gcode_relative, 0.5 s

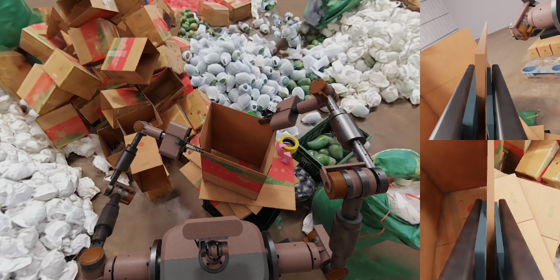R 515 -244 1134, 31 60 -74, 89 -46 -1, 3. L 400 24 1113, -47 -88 1, -78 41 -47, 3. Camera -119 12 1940, 56 -3 -83, -6 -100 -1

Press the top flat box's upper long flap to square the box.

T1 G91 G1 X-5.9 Y-11.8 Z0.1 A0.0 B0.0 C0.0 S0.0
T2 G91 G1 X-1.6 Y1.4 Z0.1 A0.0 B0.0 C0.0 S0.0
